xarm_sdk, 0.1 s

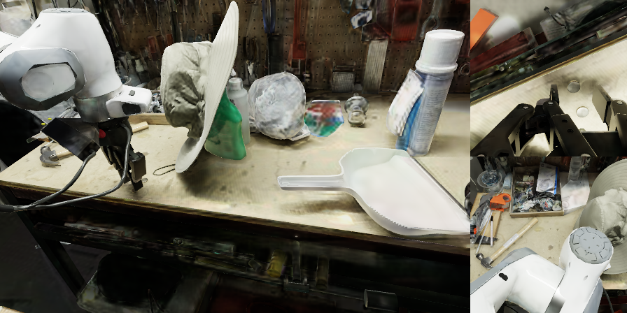R 396 -214 30, 1 0 -100, 41 91 0, 41. Camera -21 -613 430, 77 28 -57, 28 -95 -9
arm.set_servo_cartesian([396.1, -214.0, 30.1, 180.0, 0.3, 155.7])
arm.set_gripper_position(394)

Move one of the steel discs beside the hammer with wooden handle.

arm.set_servo_cartesian([394.9, -210.5, 17.6, 179.8, 0.2, 155.6])
